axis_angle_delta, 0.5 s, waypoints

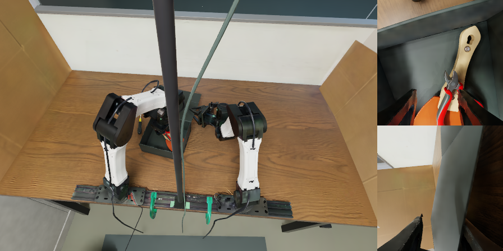R 429 -17 74, 48 86 -18, -13 -14 -98, 37. L 303 125 74, 1 23 -97, 90 -43 -9, 39. Camera -183 -36 847, 56 3 -83, 8 -100 1

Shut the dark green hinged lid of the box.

right position: -0.5 0.0 4.3; rotation: -0.07 -0.86 0.50 32.6; gripper: 3.6
left position: 1.2 13.6 6.0; rotation: -0.29 0.09 -0.95 26.8; gripper: 4.0
